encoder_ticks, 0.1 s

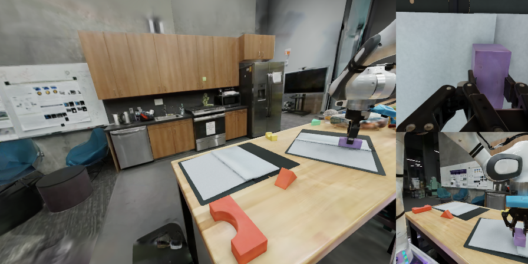R joints -27 7 -33 -129 7 138 -78, 267 -468 49, 1 -1 -100, -21 98 -2, 31. Camera 152 499 369, 81 -51 -30, -56 -82 -10
1739,2130,1667,577,2128,3615,1162,31

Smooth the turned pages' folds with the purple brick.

1767,2181,1701,630,2155,3594,1220,0
